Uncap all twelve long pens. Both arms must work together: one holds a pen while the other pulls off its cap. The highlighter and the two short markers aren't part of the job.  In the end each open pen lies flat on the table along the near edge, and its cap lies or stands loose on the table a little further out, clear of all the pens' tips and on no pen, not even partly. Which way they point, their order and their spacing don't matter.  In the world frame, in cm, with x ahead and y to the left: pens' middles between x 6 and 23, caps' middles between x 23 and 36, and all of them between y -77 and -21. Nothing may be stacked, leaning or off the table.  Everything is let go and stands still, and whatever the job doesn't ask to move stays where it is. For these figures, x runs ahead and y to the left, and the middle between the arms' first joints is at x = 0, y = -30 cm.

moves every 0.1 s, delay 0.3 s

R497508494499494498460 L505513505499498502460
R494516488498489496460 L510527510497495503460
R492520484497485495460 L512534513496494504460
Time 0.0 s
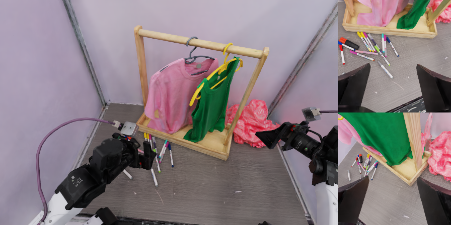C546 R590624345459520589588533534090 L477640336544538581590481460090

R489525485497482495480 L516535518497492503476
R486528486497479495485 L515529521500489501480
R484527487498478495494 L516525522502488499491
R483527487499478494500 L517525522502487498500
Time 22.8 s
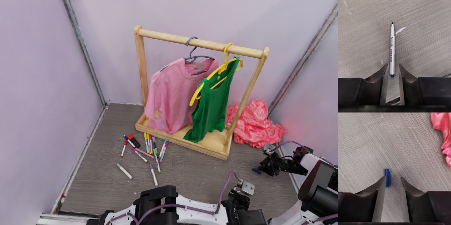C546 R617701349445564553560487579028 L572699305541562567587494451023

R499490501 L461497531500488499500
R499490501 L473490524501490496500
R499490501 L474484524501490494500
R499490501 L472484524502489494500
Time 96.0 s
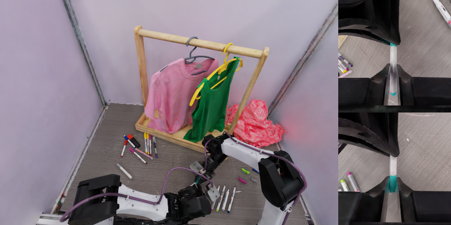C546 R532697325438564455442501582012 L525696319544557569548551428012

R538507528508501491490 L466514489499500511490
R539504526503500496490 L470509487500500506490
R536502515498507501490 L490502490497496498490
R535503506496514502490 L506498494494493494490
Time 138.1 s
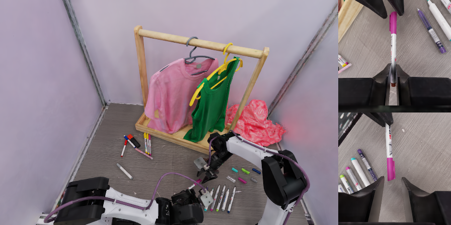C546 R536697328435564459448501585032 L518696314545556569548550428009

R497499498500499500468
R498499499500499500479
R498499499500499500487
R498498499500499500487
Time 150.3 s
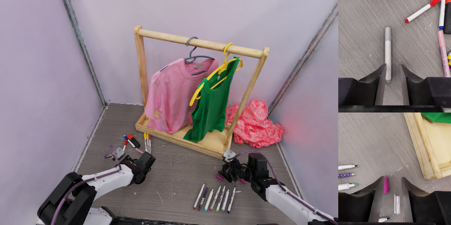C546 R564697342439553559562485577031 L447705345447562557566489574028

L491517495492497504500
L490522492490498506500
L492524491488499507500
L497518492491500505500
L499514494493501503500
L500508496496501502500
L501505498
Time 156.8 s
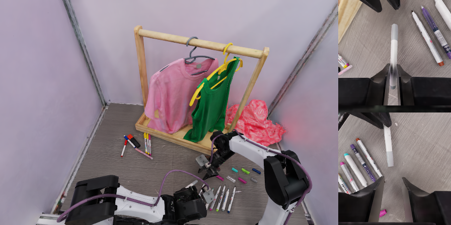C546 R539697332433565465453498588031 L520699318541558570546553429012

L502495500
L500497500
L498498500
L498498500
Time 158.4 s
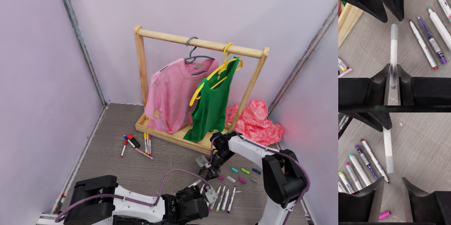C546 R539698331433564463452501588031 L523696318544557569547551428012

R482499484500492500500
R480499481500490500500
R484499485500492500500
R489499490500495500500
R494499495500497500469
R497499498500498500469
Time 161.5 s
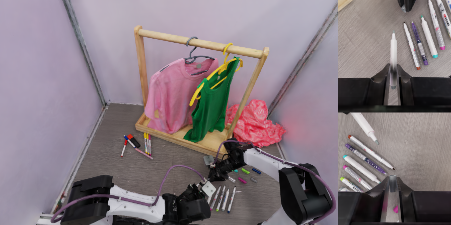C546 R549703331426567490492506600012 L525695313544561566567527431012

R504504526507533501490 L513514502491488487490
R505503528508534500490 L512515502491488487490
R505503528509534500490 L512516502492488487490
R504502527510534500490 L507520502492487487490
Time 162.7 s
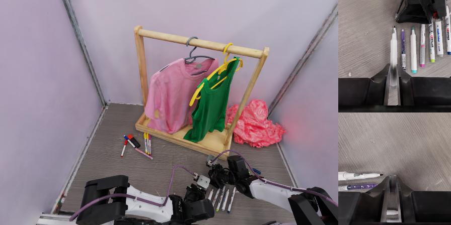C546 R549711335436565541557504582012 L533703312545560566586492449012

R505503515503505497490 L483528504500498508490
R505503514503505497490 L483525504500498508490
R506503512502505497490 L484522504500498507490
R507503510502505497490 L484520504500498506490
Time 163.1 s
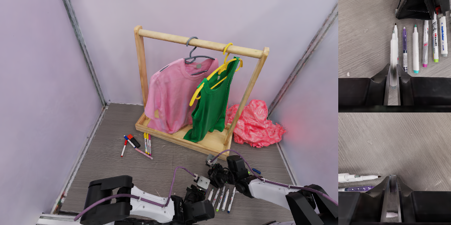C546 R549711336436565542558504582012 L532705312543561566586494449012

R507503510503505497490 L484520504500498506490
R507503510503505497490 L484520504500498506490
R507503509502505497490 L486518504500498505490
R506503507502504497490 L490511503500498504490
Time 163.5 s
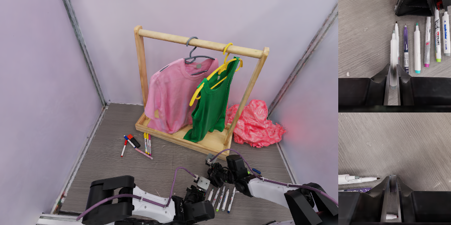C546 R549711337436564542558505582012 L532707312542562566586495449012

R505502504501503497490 L496503502
R504502502500502498490
R504502501
R503502500
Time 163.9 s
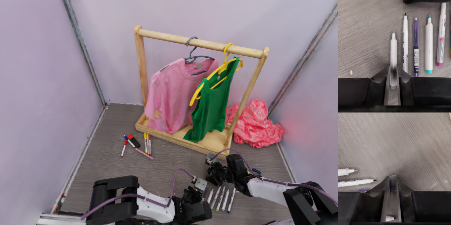C546 R549711339437564545560502580012 L528711312538564566587499451012

R502502499
R501502498
R501502498
R501502498
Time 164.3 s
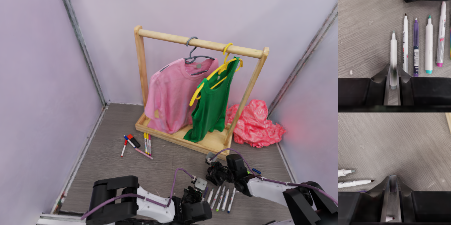C546 R549712339438564546561501580012 L528711312538564566587499451012

R501502498
R501502498
R501502498
R500502497
R500502497
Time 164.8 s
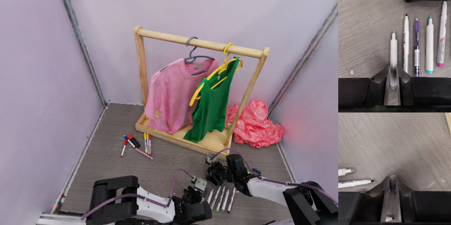C546 R549712339438564546561501580012 L528711313538564567587499451012

R500502498499500499514 L501499500500501499514
R501502498499500499511 L501499500500501499508
R501502498499500499510 L501499500500501499507
R502502498
R501502498
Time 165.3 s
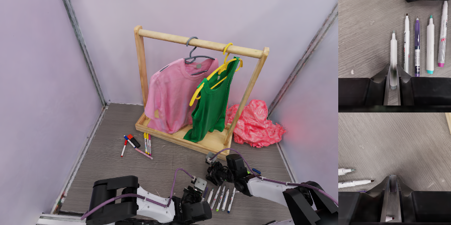C546 R549712339439564546561501580017 L528711313538564567587500451017

R501502498
R501502498
R501493501503500501500 L504490500500501497500
R500483504506500502500 L507480500501501494500
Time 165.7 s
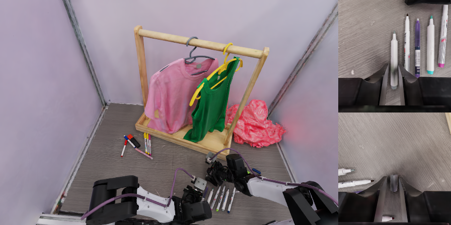C546 R549712339439564546561501580022 L528711313538564567587499452020

R498468508511500504500 L510466500501501489500
R495454510516500506500 L512453500501500485500
R491449513518498508510 L506452512501494487508
R489451514519497509510 L498459524501487491508
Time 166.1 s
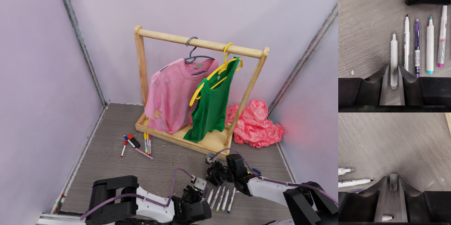C546 R550711339440565546561501579022 L528710313539563567587498451020

R489463511514497508508 L495474524500487497506
R490473508511497507500 L490482530499482499500
R490476508510497506500 L486484532499480499500
R490476508510497507500 L487487527499482499500
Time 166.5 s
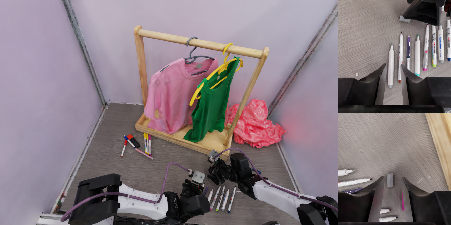C546 R551704341441561553563494577032 L529699316542558570589488456027

R490476508510497507500 L482490531500480499500
R490476508510497507500 L480492531499478500500
R489477508510496507500 L484493526500482500500
R490481507508496506500 L481494531500479500500
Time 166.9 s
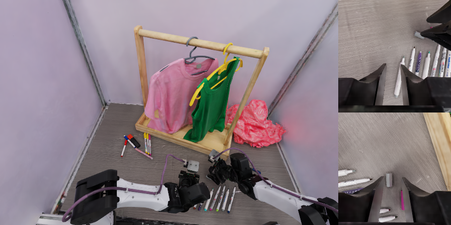C546 R551703341441560554563493577032 L525696326530559575595488472027

R492487506505497504500 L478497531499478501500
R495493503503498503500 L482497525499482501500
R497496503 L478497528500480501500
R499498502 L475497528500479501500
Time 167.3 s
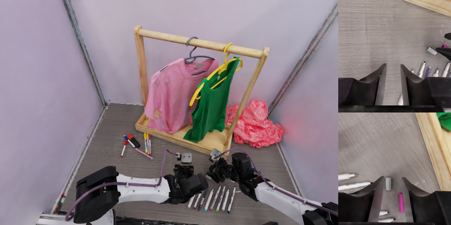C546 R550699342438554556562491578032 L519695334517559579599487489027

L480497523500482501500
L475498527500479501500
R501502499 L472498527500478501500
R501502499 L477497522500482501500
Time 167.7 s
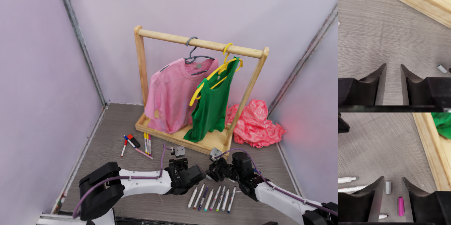C546 R548697343435551556561490579032 L512695342502561580599488507027

R501502499 L472498524500480501500
R501502500 L470499523500478501500
R501502500 L476498519500482502500
R501502500 L471499521500480502500
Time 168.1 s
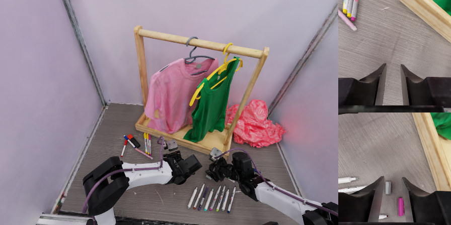C546 R548697343435551556561490579032 L505696350487562578596488526027

R501502500 L467500521499479502500
R501502500 L473499517500482502500
R501502499 L468500519500480502500
R501502499 L466501517500479502500
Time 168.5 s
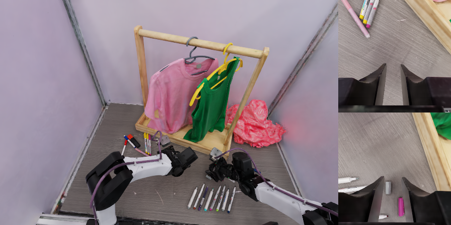C546 R548697343435551556561490579032 L497697356473563573590488543027

R501502500 L473499514500483502500
L469500515500481502500
L469501514499482503500
L471501513499482503500
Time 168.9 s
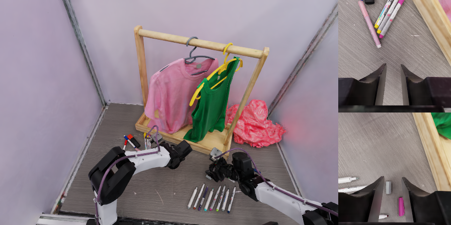C546 R548697343435551556561490579032 L488699362461564566580488559027

L472504510499484503500
L477505505499487503500
L482505502499490503500
L485504502499491503500
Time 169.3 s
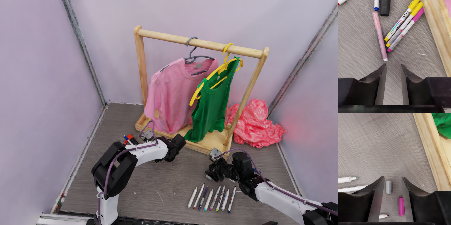C546 R548697343435552556561491579032 L480701367450565558568488572027

L487503502498492504500
L489502502498493503500
L490501503499494503500
L490501502499494503500
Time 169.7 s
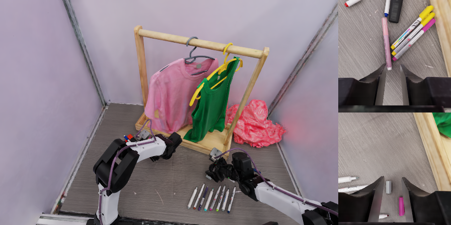C546 R548698343435552556561491579032 L475703368445565552561489579027

L490501501498494503500
L492500501498496503500
L494498500499497503500
L497497500499498503500
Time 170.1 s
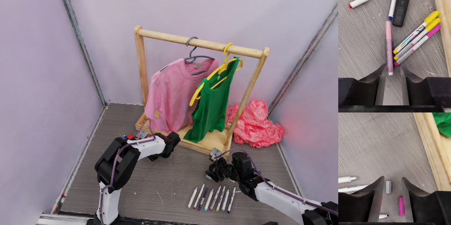C546 R549698343436552556561491579032 L472705369442565549557489582027

L498496499499499503500
L498496499499499503500
L498496499499499503500
L498497499499499503500
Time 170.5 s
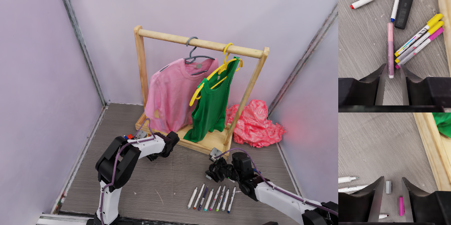C546 R549698343436552556561491579032 L471705369441565547555490583027

L498498499
L497499499
L498499499
hold
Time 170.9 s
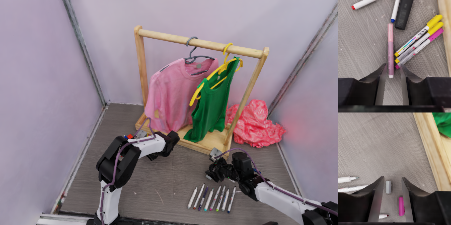C546 R549698343436552556561491579032 L471705369440565546554491583027

hold
hold
hold
L500508499498500501490
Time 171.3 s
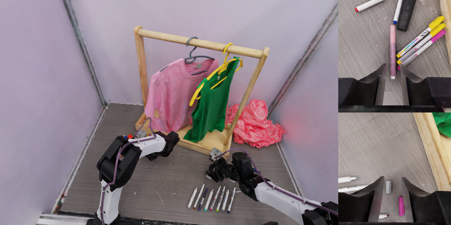C546 R549698343436552556561491579032 L470705369438564546554492584027

L499517498496500503490
L497522496494500504493
L496524495493500504500
L497517496495500503500
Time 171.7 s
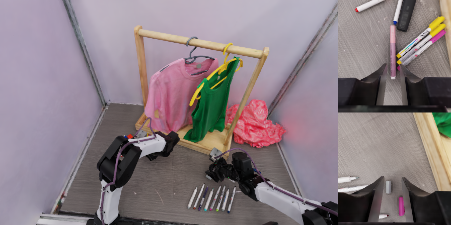C546 R549698343436552556561491579032 L470705369438564545554493584021

L499512496497500502500
L500507498
L500506498
L500506497
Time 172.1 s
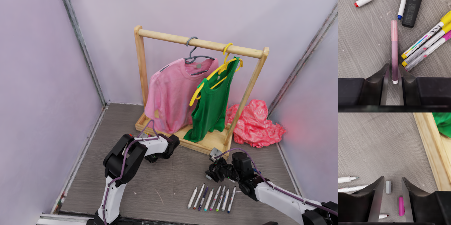C546 R549698343436552556561491579032 L469711368435563542554500584018

L500506497
L501506497
L500506497
L500505497498500499482
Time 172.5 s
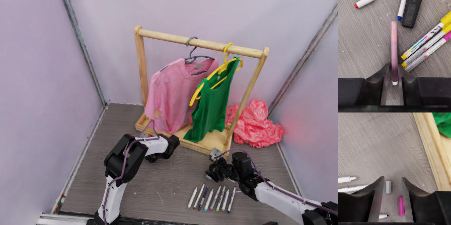C546 R549698343436552556561491579032 L468712368434562542554501584018

L500505497498500499482
L501505496497500499489
L501505496497500499490
L501505496497500499490
L501505497
